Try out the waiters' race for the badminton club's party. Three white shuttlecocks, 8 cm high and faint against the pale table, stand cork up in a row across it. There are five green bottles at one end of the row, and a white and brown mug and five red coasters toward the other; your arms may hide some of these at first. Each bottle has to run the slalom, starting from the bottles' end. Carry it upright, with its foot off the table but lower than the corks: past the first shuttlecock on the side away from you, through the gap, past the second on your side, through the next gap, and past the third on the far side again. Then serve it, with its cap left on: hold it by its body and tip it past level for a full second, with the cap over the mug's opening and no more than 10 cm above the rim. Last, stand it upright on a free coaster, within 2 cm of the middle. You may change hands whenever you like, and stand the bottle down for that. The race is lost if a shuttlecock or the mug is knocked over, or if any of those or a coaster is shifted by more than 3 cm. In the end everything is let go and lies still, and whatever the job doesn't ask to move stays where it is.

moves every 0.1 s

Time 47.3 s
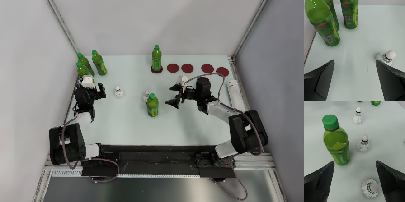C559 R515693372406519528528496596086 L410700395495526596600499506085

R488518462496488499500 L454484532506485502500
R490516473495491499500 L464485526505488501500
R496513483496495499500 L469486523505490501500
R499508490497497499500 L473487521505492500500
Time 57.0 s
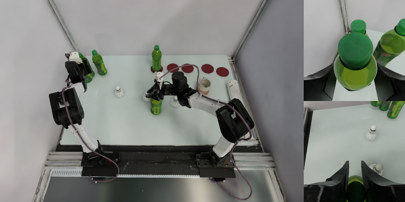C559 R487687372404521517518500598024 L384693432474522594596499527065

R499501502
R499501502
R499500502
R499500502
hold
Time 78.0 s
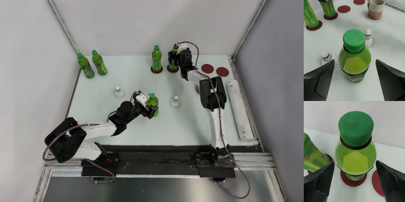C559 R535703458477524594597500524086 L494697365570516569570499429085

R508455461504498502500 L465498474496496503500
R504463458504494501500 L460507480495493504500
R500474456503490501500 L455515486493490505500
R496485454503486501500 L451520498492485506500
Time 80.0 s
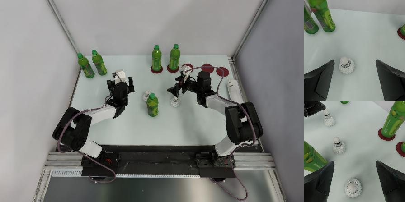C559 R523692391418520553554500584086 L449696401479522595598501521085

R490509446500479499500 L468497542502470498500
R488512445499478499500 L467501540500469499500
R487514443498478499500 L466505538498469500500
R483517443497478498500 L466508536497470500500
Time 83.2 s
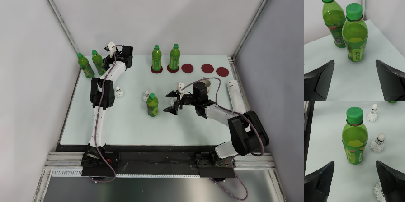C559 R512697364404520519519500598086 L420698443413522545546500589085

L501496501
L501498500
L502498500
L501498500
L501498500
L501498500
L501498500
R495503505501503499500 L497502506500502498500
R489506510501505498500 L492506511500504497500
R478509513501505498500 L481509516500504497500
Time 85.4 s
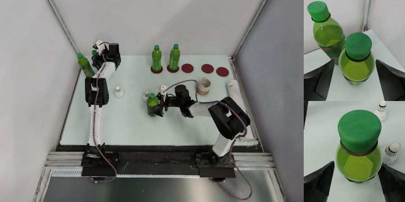C559 R493707366405525517518503598086 L402701452413521545545497589085

R489485509505500504500 L493511509
R492485508505501504500 L496511508
R494484509505501504500 L498511506497503500500
R495486508504502504500 L499511505497503500500
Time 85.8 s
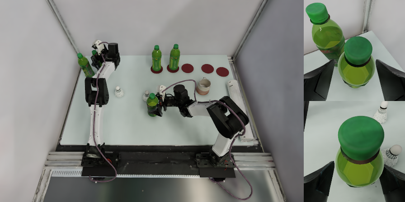C559 R492707366404524516517503598086 L400701453413521544545497589085

R496486508504502504500 L499511505497503500500
R496486508504502504500 L499511505498503500500
R496487508504501504500 L499511505498502500500
R497489506503501503500 L499511504
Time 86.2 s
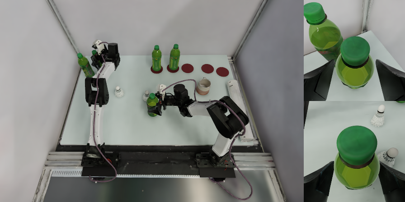C559 R491705368404522518518500598086 L400702454413521545546498589085

R498494503 L500508502
L500502501
L501495501
R501502499 L500493500
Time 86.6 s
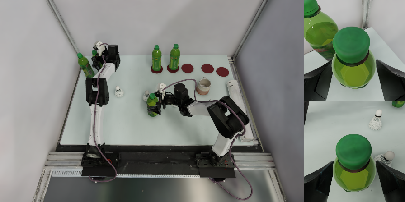C559 R490703369404520519519499598086 L400705454414522546547500588085

R501502499 L500493500
R501502499 L500493500
R501502499 L500493500
R501502499 L500493500
R501502499 L500494500
R501502499 L500494500
R501502499 L500494500
R501502499500500499460 L500494500501500500460
R501502499500500499460 L500495500501500500460
R501502499500500499460 L500496499501500500460
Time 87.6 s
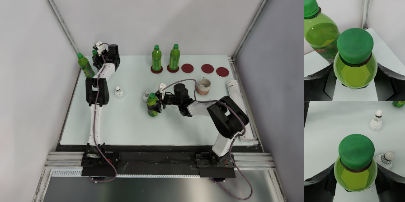C559 R490703368404520518519500598066 L400705454414522546547500588065

R501502500500500499460 L500496500501500500460
R501502500500500499460 L500496500501500500460
R501502500500500499460 L500496500501500500460
R501496500 L500490499
R501490500 L500485499
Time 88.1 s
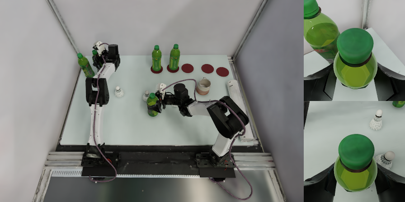C559 R490703368404520518518499598066 L400705454414522546547500588065

R501480499 L500475499
R501470499 L500465499
R500466500 L500460499
R498461501503500503490 L500458499
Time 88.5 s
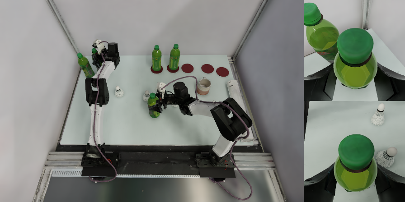C559 R492703367405526518519504598066 L400701454414523546547501588065

R496461504505499505490 L500466499
R495464504507499506490 L500473498
R495466505508499507490 L500476498
R494467504508499507490 L500477499503500500490
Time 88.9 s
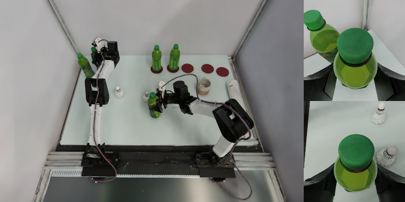C559 R492702367406528517520506598066 L400700454414523545547503588065

R495466505509499507490 L500476499504500500490
R494466505509499507490 L500476500504500500490
R494467505508499507490 L500479500505499500490
R495474504507499506490 L500486501503499500490
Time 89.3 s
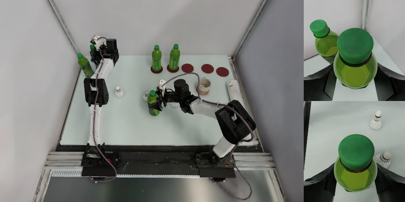C559 R491696368405524519520502598066 L400693454414522546547499588065

R497486503504499504490 L500496500
R498496501502499502490 L500506499
L500512498
R499502499 L500512498
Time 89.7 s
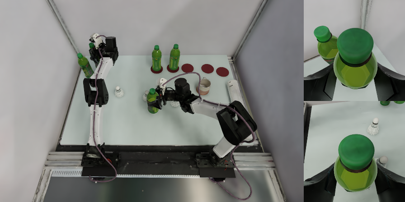C559 R491693368404521519519499598066 L400691454414521547547498588065

R499503499 L500511499
R500504500 L500511499
R500505499 L500511500
R500505500 L500510500
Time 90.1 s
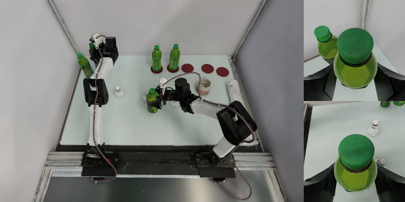C559 R491692368404520519519498598066 L400691454414521546547498588065

R500505500 L500510500
R500505500 L500510500
R500505500 L500510500
R500505500 L500510500
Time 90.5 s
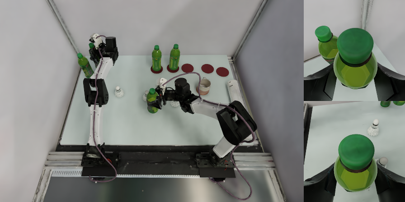C559 R490692368404520519519498598066 L400691454414521546547498588065

R501504500 L500510500
R501503500 L500510500
L500509500
L500507501
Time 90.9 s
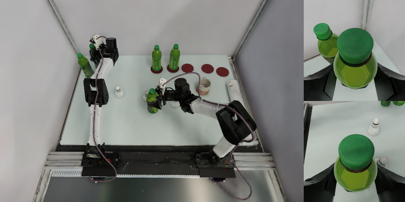C559 R490693368404520519519499598066 L400693454414522545546500589065

L500502501
hold
L500496501
L500496501
L500496501
R505501506499504500490 L508496497502504500490
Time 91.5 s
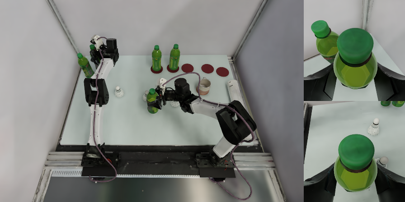C559 R490693368404520519519499598066 L400695454414522545546500589065

R510501514499508500490 L517497494502507499490
R518501525499514500490 L529496489501512499490
R525500536500520500490 L540476489505516499490
R529500545500524500490 L551457491510520498490
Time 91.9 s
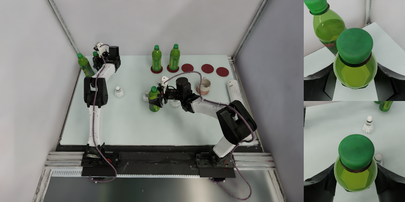C559 R494693374406521527528500596066 L404704447416525548551507586065

R530499548501526501490 L558458492509523498490
R526499549501526501490 L557460493510523498490
R523498550501526501490 L553464493509522498490
R520499553501526501490 L549467492508522498490
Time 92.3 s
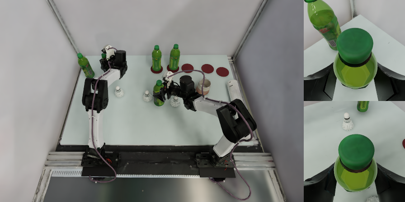C559 R501695385414523546548502588066 L419702442427525563566505575065

R519494556502526502490 L549467491508522498490
R520486559505527502490 L551467490508522498490
R523481560506528503490 L553466490509523498490
R530479556507529503490 L554466490509523497490
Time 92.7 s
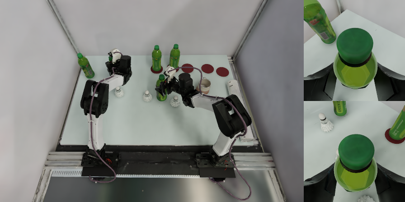C559 R506698398427525563566502575066 L432702436439526575578505562065

R535480553506530503490 L553468489508523497490
R543482546506531503490 L552468487508523497490
R547482542506532503490 L551469485508523497490
R551481536506532503490 L551471481508524497490
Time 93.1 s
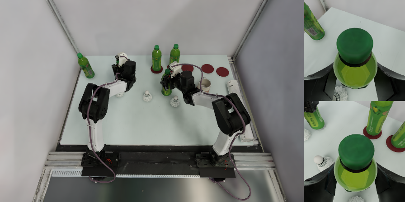C559 R516697408445526579582501557066 L445701429454526585588505547065

R553482532506532503490 L550470479508525497490
R556482527506531502490 L547470475508526497490
R558482523506531502490 L544470472508526497490
R559483520506531502490 L538470469508527496490
